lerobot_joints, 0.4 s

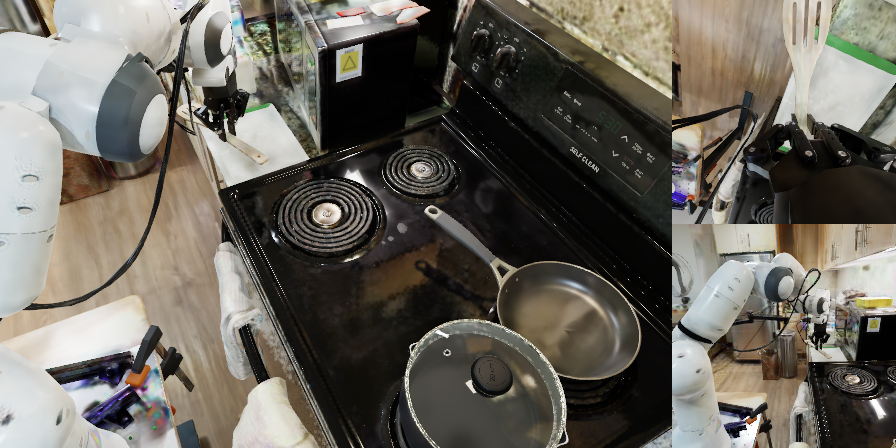R joints 37 41 20 -83 -13 119 131, 433 560 69, -5 -2 -100, 94 34 -5, 24. Camera 260 -357 790, 29 59 -76, 90 -45 0
{"j1.pos": 36.5, "j2.pos": 40.9, "j3.pos": 20.0, "j4.pos": -83.2, "j5.pos": -13.5, "j6.pos": 119.4, "j7.pos": 130.5, "grip.pos": 27}

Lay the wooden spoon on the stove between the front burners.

{"j1.pos": 27.1, "j2.pos": 25.0, "j3.pos": 21.0, "j4.pos": -99.2, "j5.pos": -9.0, "j6.pos": 120.3, "j7.pos": 119.3, "grip.pos": 0}
